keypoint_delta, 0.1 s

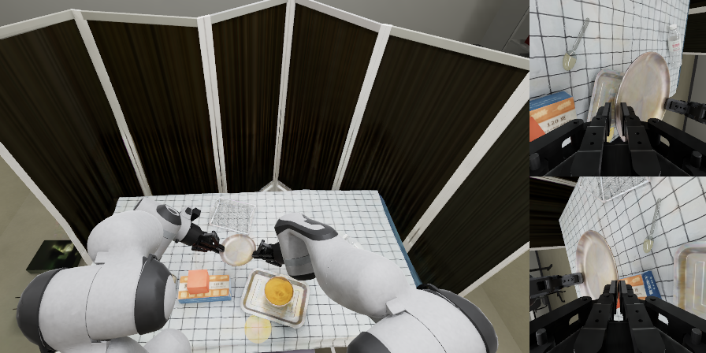R 3 921 497, -70 66 27, 61 75 -24, 4. L -140 933 525, 72 69 -4, 69 -72 2, 12. Camera 1133, 2 72 69, 100 -3 0

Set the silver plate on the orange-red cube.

R500501500502503499497496501 L499499500492509500509491500
